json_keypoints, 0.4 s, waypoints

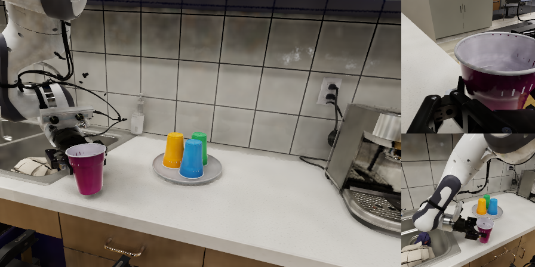R 393 95 214, -49 -85 -20, -87 50 -1, 76. Camera -15 -265 476, 94 16 -29, 20 -98 9
{"arm": {"points": [451.6, 197.2, 238.3, 434.4, 71.4, 214.3, 351.5, 119.5, 213.2]}}

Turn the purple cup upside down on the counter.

{"arm": {"points": [469.4, 163.7, 275.0, 453.5, 39.7, 242.1, 370.3, 87.6, 241.9]}}
